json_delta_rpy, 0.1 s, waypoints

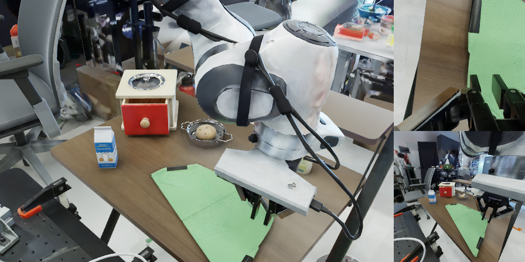R 544 -215 70, 0 8 -100, -25 97 8, 21. Camera 132 -454 568, 59 58 -57, 70 -72 0

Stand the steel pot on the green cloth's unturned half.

{"arm": {"position": {"x": 15.1, "y": 45.3, "z": 7.0}, "rotation": {"roll": -0.6, "pitch": 1.3, "yaw": -10.1}, "grip": 0.25}}
